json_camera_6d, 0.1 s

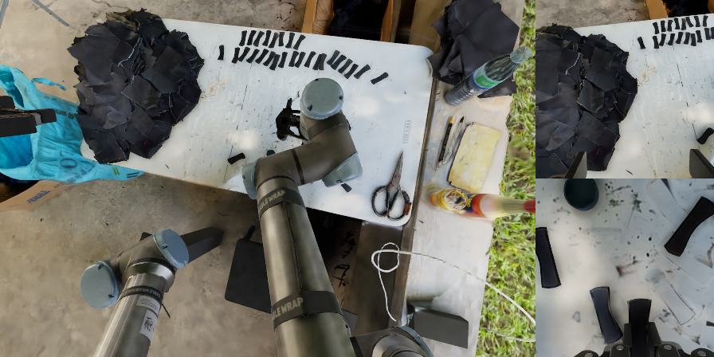R 139 -107 689, 14 12 98, 25 -96 9, 17. L -404 -121 368, 24 -38 89, 95 30 -13, 87. Camera 724, -13 -10 -99
{"right": {"position": [0.139, -0.107, 0.689], "rotation": [-0.957, -0.238, 0.163, 0.254, -0.963, 0.087], "gripper": 0.017}, "left": {"position": [-0.404, -0.121, 0.368], "rotation": [0.217, -0.875, -0.433, 0.947, 0.297, -0.125], "gripper": 0.087}}

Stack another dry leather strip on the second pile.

{"right": {"position": [0.130, -0.075, 0.701], "rotation": [-0.989, -0.022, 0.145, 0.041, -0.991, 0.127], "gripper": 0.007}, "left": {"position": [-0.404, -0.121, 0.367], "rotation": [0.216, -0.875, -0.434, 0.947, 0.296, -0.125], "gripper": 0.087}}
